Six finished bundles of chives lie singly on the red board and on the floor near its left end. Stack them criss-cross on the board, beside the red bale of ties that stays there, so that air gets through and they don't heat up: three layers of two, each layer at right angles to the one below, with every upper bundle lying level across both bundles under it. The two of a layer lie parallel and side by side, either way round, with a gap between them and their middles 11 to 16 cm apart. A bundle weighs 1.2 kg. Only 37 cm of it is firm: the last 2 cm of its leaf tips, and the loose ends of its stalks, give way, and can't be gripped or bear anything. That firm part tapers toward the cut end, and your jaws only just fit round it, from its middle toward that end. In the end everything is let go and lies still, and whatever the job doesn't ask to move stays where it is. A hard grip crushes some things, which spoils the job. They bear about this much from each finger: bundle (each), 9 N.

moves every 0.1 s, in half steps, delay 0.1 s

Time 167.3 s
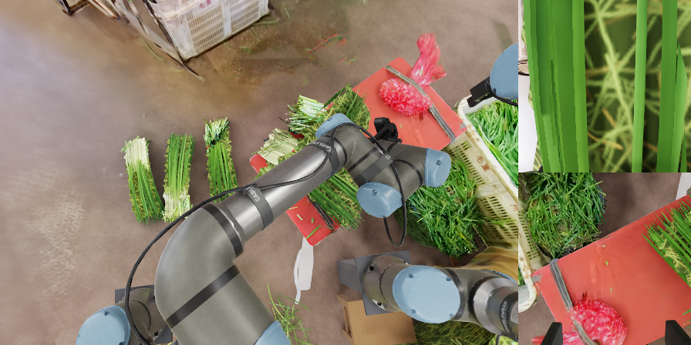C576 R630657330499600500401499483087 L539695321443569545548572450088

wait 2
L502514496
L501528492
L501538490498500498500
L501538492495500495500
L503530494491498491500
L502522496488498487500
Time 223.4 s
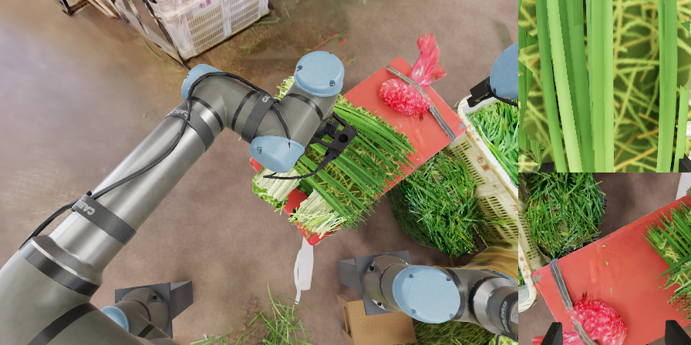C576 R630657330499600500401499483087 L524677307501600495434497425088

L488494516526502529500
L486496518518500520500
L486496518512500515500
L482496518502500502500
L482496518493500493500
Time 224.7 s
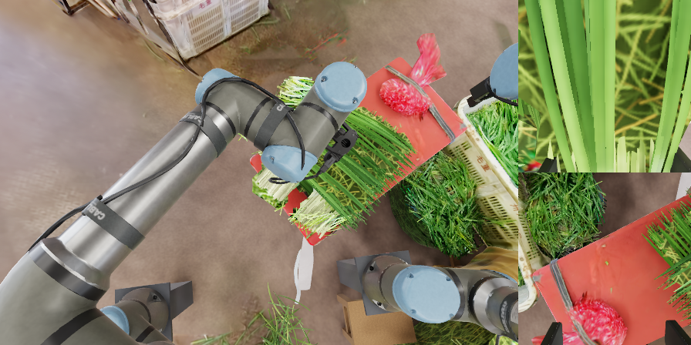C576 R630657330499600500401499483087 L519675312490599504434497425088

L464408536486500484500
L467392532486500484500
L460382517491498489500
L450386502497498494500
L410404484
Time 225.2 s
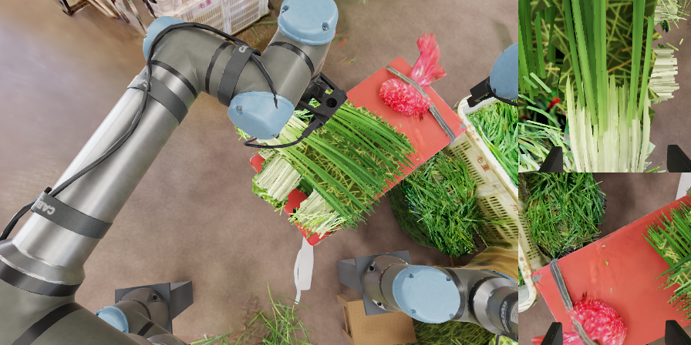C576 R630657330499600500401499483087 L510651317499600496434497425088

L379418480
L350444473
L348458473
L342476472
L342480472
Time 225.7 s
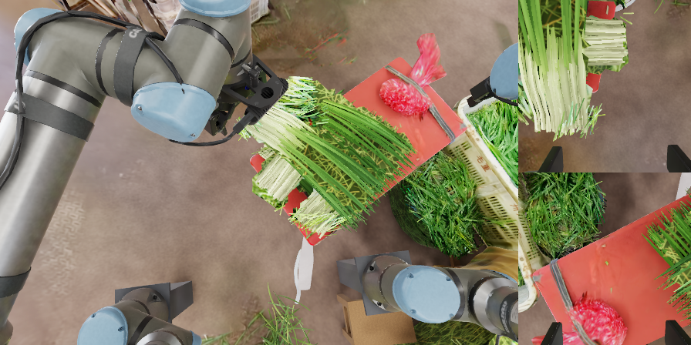C576 R630657330499600500401499483087 L482638312500600497434497425088

L340488472
L340492472
L340498470
L340500470
L342504472
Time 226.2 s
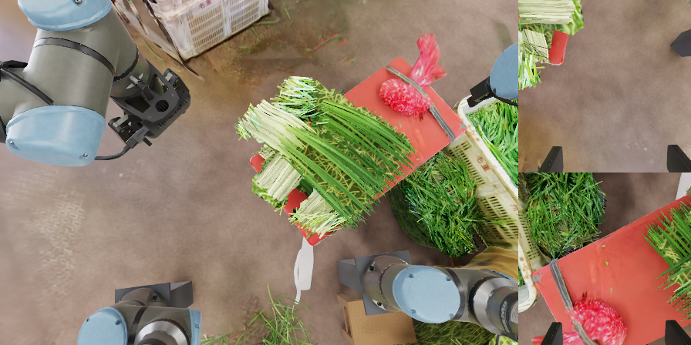C576 R630657330499600500401499483087 L445636306500600497434498425088

L344506474
L366508475
L387508479
L426506486
L449506492
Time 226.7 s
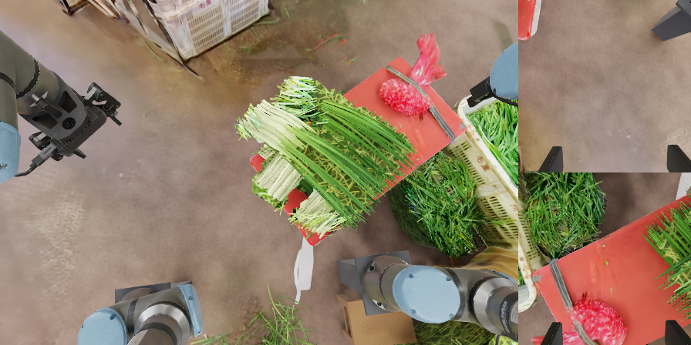C576 R630657330499600500401499483087 L414637300500600497434498425088

L477504497
L490502497
hold
hold
hold
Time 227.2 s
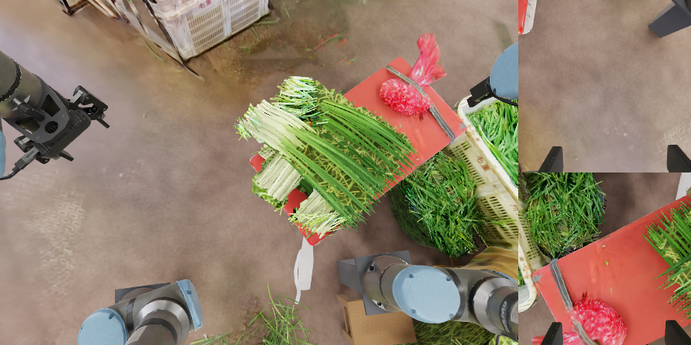C576 R630657330499600500401499483087 L410637299500600497434498425088

hold
hold
hold
hold
hold
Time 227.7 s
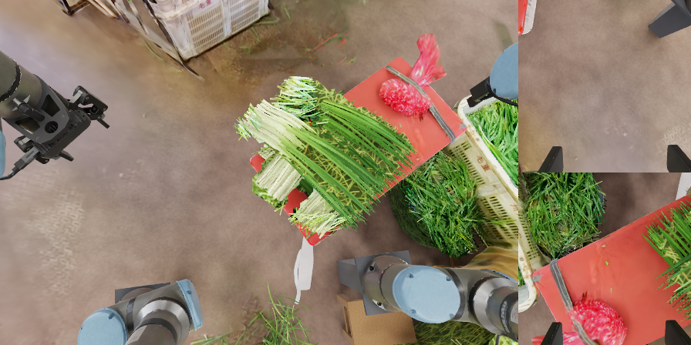C576 R630657330499600500401499483087 L410637299500600497434497425088

hold
hold
hold
hold
hold
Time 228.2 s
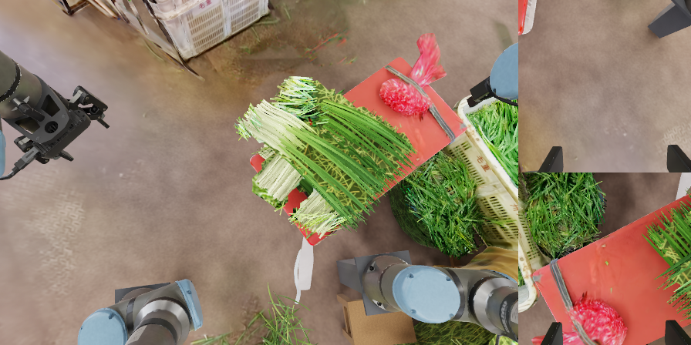C576 R630657330499600500401499483087 L410637299500600497434497425088

done
